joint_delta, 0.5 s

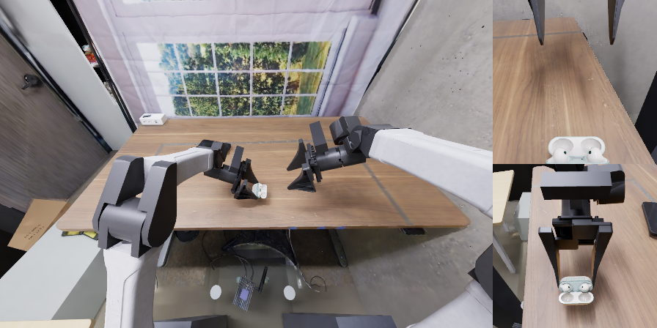R joints 3 107 86 -49 -59 -66, 393 -108 154, 15 86 -49, 99 -17 0, 74. L joints -13 133 99 -46 71 79, 413 2 59, -16 -93 -32, -99 17 -1, 58. Camera 87 37 547, 69 -1 -72, -2 -100 -1

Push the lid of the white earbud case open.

R483510502468494463500 L500532478537497501459
